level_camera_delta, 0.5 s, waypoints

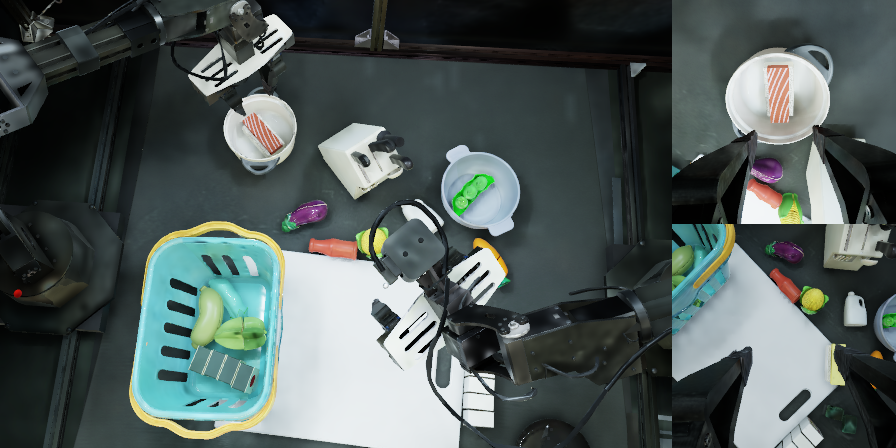R 79 740 146, -38 81 44, 76 0 65, 63. L -122 852 451, 1 100 -4, 75 2 66, 44. Camera 980, 0 96 29, 100 0 0

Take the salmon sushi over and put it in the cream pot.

R500500500500500500501 L500496500501500499499
